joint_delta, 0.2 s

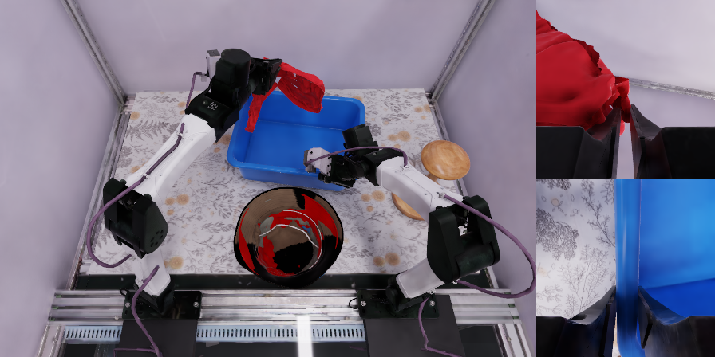R joints 20 88 58 -30 -20 -62, 332 -155 116, 35 47 -81, 94 -14 32, 20. L joints -31 103 102 -13 -9 -94, 482 8 397, 91 -34 -23, 21 -8 97, 9. Camera -186 16 976, 51 1 -86, 0 -100 -2

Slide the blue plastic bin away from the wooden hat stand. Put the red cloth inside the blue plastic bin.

R500500500500500500480 L459539552466444481491
